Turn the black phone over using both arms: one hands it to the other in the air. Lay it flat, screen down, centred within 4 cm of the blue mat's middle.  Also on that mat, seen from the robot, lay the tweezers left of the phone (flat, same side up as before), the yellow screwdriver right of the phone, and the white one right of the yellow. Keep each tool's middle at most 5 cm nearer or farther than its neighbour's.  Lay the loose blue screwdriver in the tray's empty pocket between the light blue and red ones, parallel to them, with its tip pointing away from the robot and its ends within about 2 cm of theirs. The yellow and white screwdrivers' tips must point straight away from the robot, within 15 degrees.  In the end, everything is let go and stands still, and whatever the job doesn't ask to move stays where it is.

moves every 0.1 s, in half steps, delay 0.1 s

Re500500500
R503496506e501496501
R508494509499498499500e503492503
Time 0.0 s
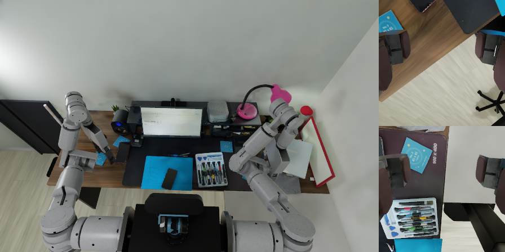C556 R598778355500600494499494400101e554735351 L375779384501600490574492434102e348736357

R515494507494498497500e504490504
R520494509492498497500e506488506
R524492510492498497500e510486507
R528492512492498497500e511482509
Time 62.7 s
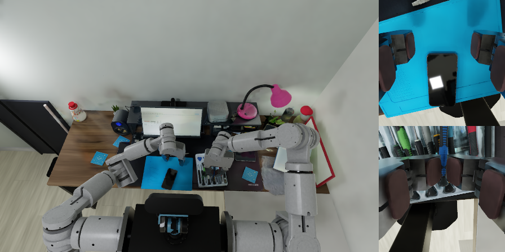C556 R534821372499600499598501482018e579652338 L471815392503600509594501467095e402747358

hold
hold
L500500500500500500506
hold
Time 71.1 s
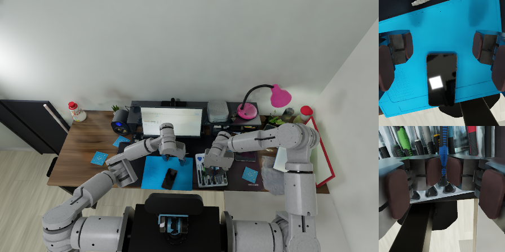C556 R534821372499600499598501482018e579652338 L472815392503600509594501467096e402747358

hold
L499500501500500500506
hold
hold
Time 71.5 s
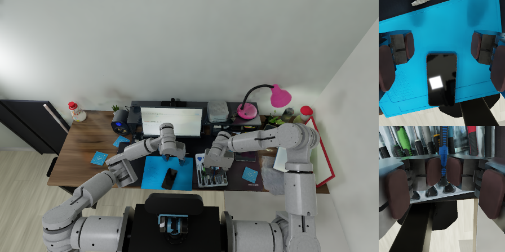C556 R534821372499600499598501482018e579652338 L472815392503600509594501467094e402747358

hold
hold
hold
hold
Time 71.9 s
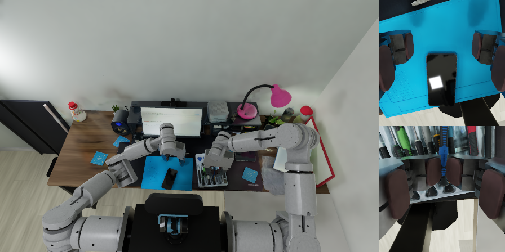C556 R534821372499600499598501482018e579652338 L472815392503600509594501467096e402747358

hold
hold
hold
hold
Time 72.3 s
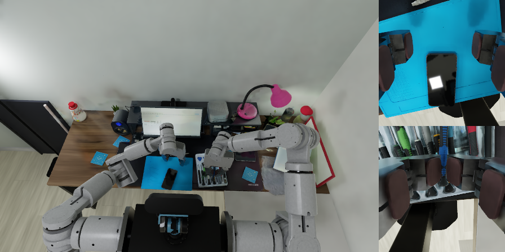C556 R534821372499600499598501482018e579652338 L472815392503600509594501467094e402747358

L500500500500500500505
hold
hold
L501500499500500500506
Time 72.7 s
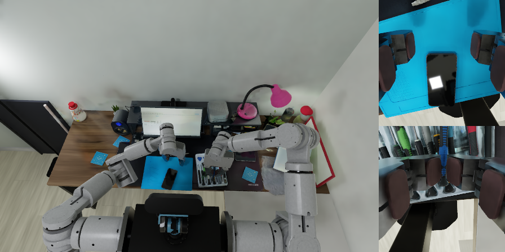C556 R534821372499600499598501482018e579652337 L472815392503600509594501467095e402747358

hold
R500500497503500500516
R500500497504500499516 L500500500500500500507
R501500496
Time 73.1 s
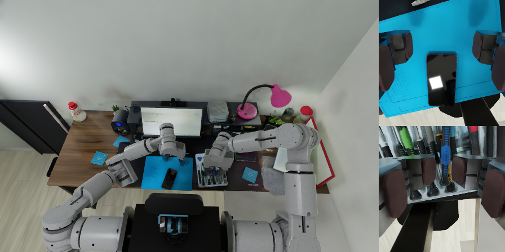C556 R534820372499600500598501482032e579651337 L472815392503600509594501467096e402747358

R499500496504500499500
R499502493 L500500500500500500505
R501502493506500500500
R500502494506500500500e475482477
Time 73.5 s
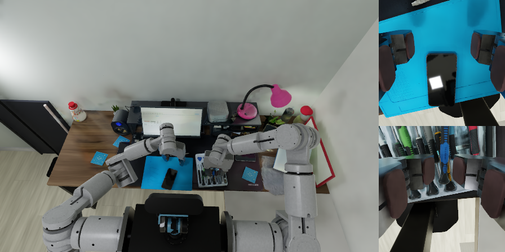C556 R534820371499600502598501482034e576649335 L472815392503600509594501467093e402747358

R501500496504500499500 L500500500500500500505
R501500496504500499500
R500500494507500499500
R500500494507500499500
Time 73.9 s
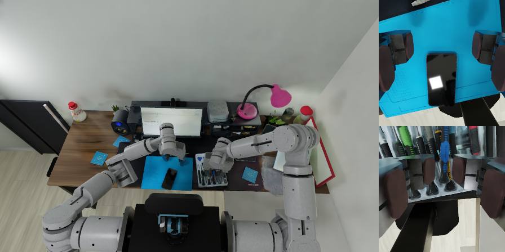C556 R533821371499600505598502482033e572646332 L472815392503600509594501467096e402747358

R503500494
R501502493504500499500
R500502494
R501500496506500500500
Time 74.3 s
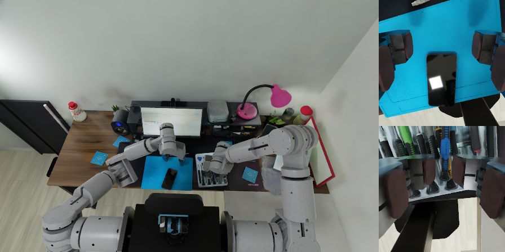C556 R533821369500600508598501482033e568644328 L472815392503600509594501467094e402747358

R500500494506500500500e471488476 L500500500500500500505
R504502493506500497500
R503502494
R503500494504500499500 L500500500500500500506
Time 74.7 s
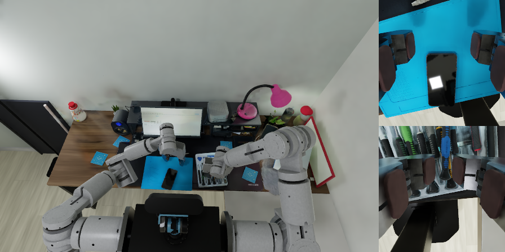C556 R533821369501599512598501483034e562642324 L472815392503600509594501467095e402747358

R500500494506500500500
R503502494506500500500
R504502493504500499500 L500500500500500500507
R504500493506502497500
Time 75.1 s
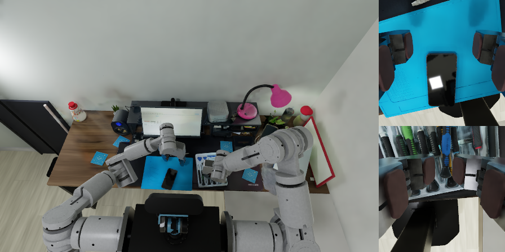C556 R533821368501599515599502483034e557641320 L472815392503600509594501467096e402747358

R503500494
R503502497e485498487 L500500500500500500505
R501504499503500500500
R503504497
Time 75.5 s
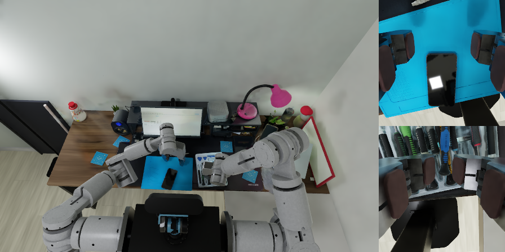C556 R533822367502599517598501482033e553641317 L472815392503600509594501467093e402747358

R506504497e493500496
R503504497
R503504497
R503504497
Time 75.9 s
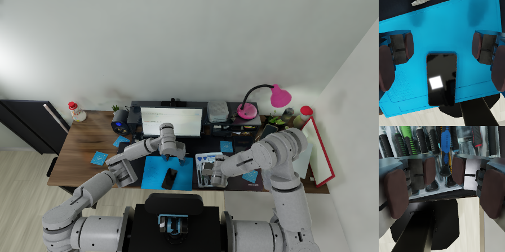C556 R533822367502598518598501482033e551641316 L472815392503600509594501467096e402747358

R503506497
R504506499 L500500500500500500505
R504506499
R503504497
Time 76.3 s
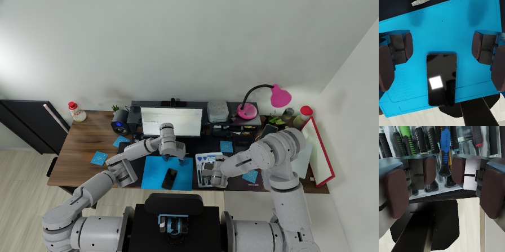C556 R533823367502598517598501482033e550642316 L472815392503600509594501467094e402747358

R501504499 L500502500500500500505
R501504499
R504504499
R504506499 L500500500500500500507
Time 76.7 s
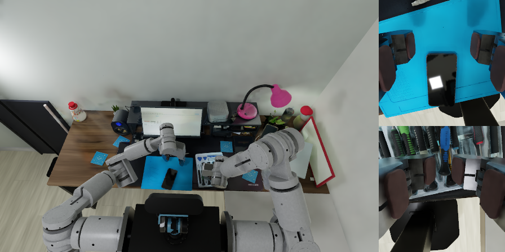C556 R533824366502598517598501482034e550642317 L472815392503600509594501467094e402747358

R503506497
R503504497
L500500500500500500506
R503502500
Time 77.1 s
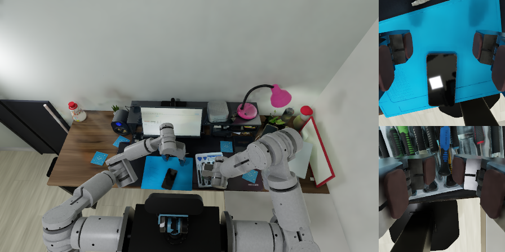C556 R533825366502598517598501482034e549643317 L472815392503600509594501467096e402747358

R503502500
R503502497 L500500500499500499505
R501502499
R501504501
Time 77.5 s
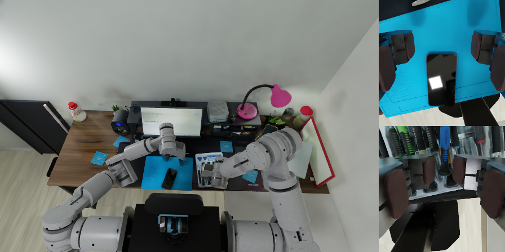C556 R533826366502598517598501482034e548643317 L472815392503600509594500467094e402747358

hold
R501504499
hold
R500504500
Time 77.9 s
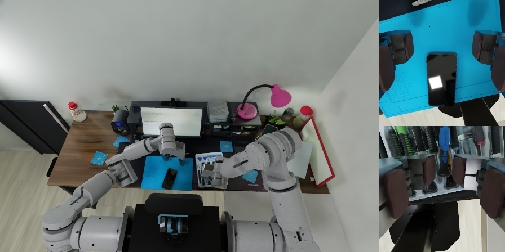C556 R533826367502598518598502482033e548643317 L471815392503600509594500467097e402747358

hold
R500504500
hold
R500500500
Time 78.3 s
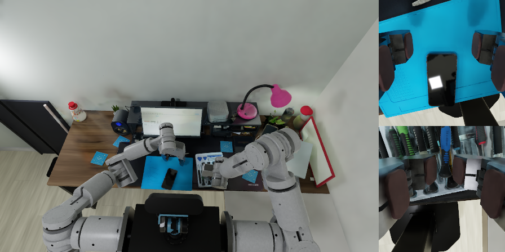C556 R533826367502598518598502482033e547644317 L471815392503600509594500467094e402747358

R500500500 L500500500500500500505
R501496499
hold
L500500500500500500507
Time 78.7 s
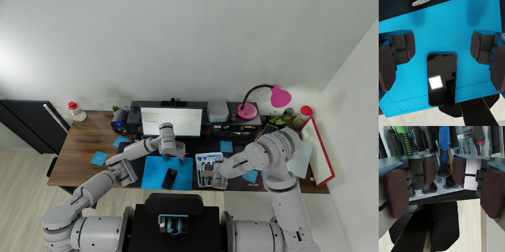C556 R533826366502598518598501482034e547643317 L471815392503600509594500467094e402747358

hold
hold
L500500500500500500506
hold
